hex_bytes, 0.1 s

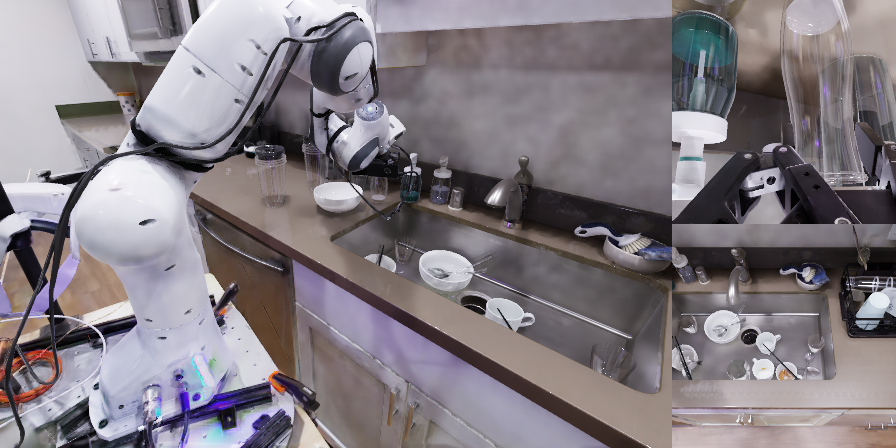R 146 336 1076, 19 65 74, -97 0 25, 48. Camera 469, 0 46 89, 100 1 0

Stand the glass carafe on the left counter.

800800800800800800D52
